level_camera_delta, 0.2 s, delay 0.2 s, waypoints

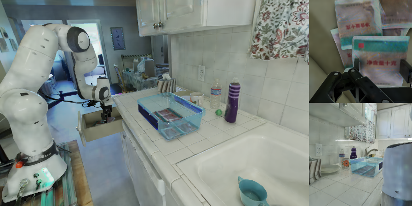R -411 552 1051, -12 99 9, 16 -7 98, 65. Camera 438, -3 38 92, 100 7 0

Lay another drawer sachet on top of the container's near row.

R504407484502469498491
